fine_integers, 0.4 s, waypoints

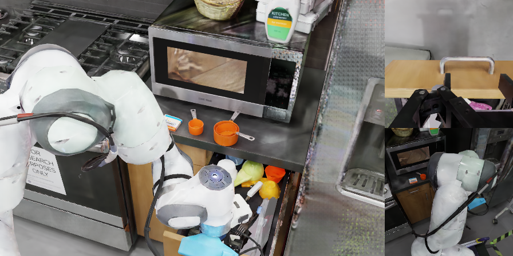R 372 -308 -9, 9 0 -100, -12 99 -1, 65. Camera -221 -540 981, 68 34 -65, 45 -89 0
37196,-30833,-913,-1814,30497,-58,6463

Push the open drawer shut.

33612,-31261,-8039,-2108,30844,77,6482
